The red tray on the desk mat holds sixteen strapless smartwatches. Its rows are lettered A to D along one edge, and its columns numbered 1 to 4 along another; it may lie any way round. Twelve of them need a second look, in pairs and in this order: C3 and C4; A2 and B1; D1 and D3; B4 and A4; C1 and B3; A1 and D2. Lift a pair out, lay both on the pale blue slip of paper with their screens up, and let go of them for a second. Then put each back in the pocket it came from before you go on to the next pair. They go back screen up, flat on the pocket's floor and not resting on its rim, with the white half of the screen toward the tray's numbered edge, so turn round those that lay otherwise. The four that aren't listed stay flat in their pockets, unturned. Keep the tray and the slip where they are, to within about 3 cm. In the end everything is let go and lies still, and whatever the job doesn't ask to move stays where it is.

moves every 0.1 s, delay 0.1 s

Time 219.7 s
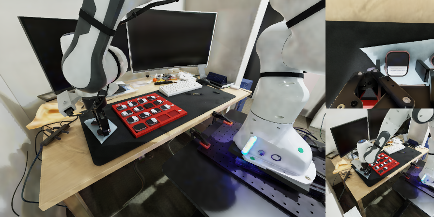C531 R441589349500600500438500579064e528448333

R500499500500500500466
R499499500500500500476
R499499500500500500486
R499499500500500500487
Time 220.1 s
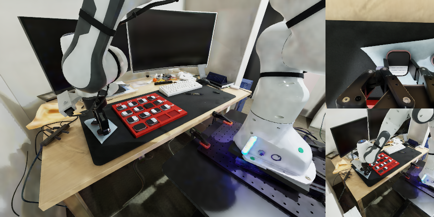C531 R441590349500600500438500579041e528448333

R499499500500500500487
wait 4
R500494500
R500489500
R506480502
R512472505
R525471510
R538472515
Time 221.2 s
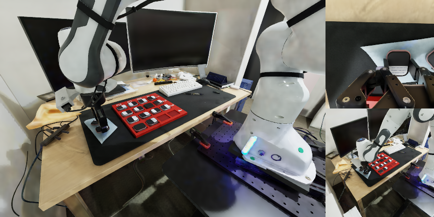C531 R440585350500600499439501579041e530446334

R548478518
R554482519
R555485519
R554488519
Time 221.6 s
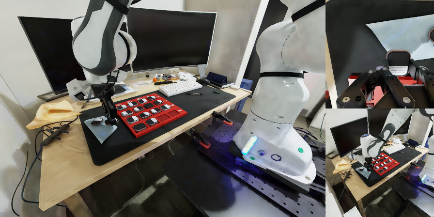C531 R451580355502600499439502579041e538439335

R553490518501499503490
R552492518501499503490
R551493519501499503490
R551493519502499504490
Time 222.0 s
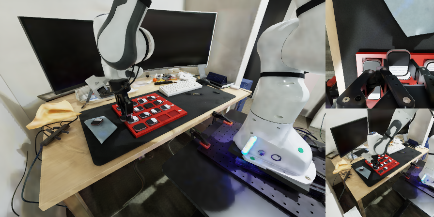C531 R465578360504600498439504579041e546434337

R550494519502499504490
R550495518502499504490
R549497518501498504490
R549498518501499504490
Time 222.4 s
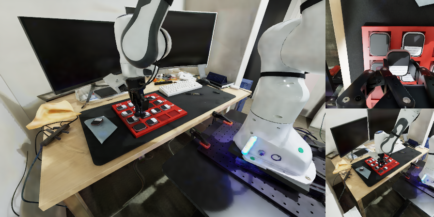C531 R479578365504600499440503580041e554430339

R548500518501499504490
R545501517501499504490
R534500511501498504490
R528501509502498504490
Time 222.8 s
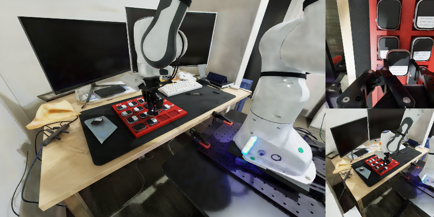C531 R493579370504600498440504580041e560428341

R523502507502499504490
R518501506502499504490
R516503506501499504490
R513503506501499504490
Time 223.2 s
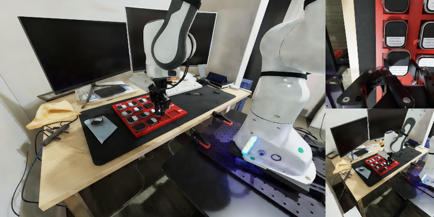C531 R499581372504600498440504580041e563427342

R510503505501499504490
R507504504501499504490
R505505502501499504490
R503505502501500504490
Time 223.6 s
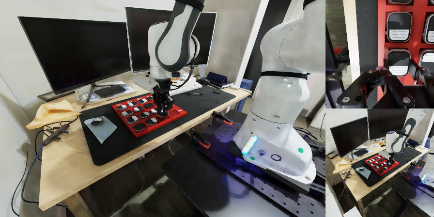C531 R502582373503600498439503579041e564427342

R502506502501500504490
R501508502502500503490
R500508502502500503490
R500508502502500503490
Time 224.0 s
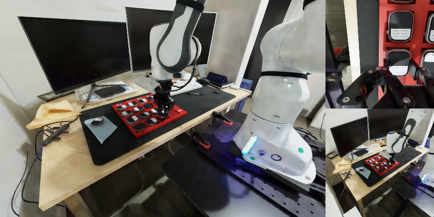C531 R503583373502600498439503579041e563427342

R500507502
R500506501
R499505501
R499504501
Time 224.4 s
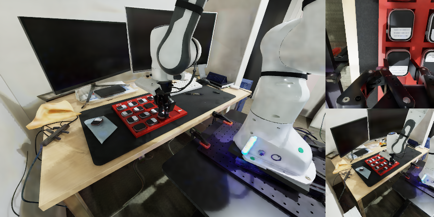C531 R503584373502600499439502579041e562427342

R499504500
R499503500
R500503500
R500502500
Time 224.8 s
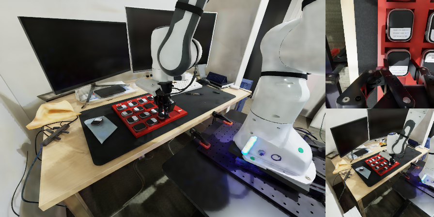C531 R503585374501600499439501579041e561427342

hold
hold
hold
hold
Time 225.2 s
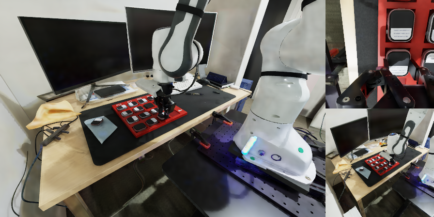C531 R503585374500600500439500579041e561428342

R501500500
R501501500
R501502500
R501503499
R501504500
R500504500
R500503501
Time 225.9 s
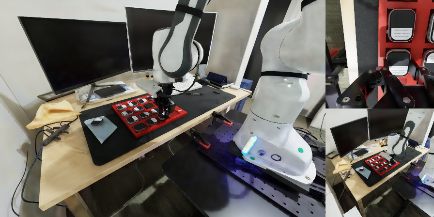C531 R503586373500600500439500579041e560428343

R499503501
R499502501
R499502501
R499502500
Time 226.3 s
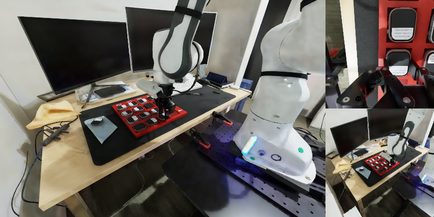C531 R503587373500600500439500579041e560428343

R500502500
hold
hold
hold
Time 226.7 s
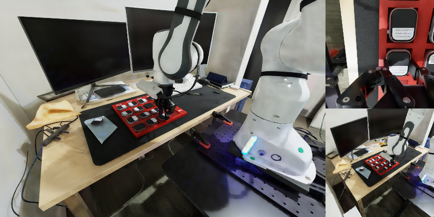C531 R504587373500600500439500579041e559428343

hold
hold
R499500501500500500515
R499500501500500500515
R499500500500500500515
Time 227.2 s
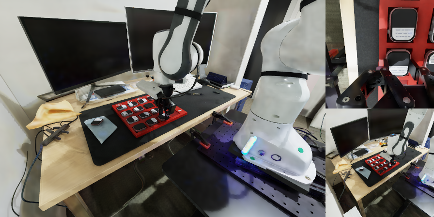C531 R504587373500600500439500579045e559428343

R499500500500500499507
hold
hold
hold
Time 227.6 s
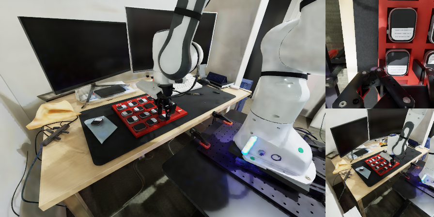C531 R503587374500600500439500579056e559428343

hold
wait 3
R501494499
R501488499
R492481498500499500500
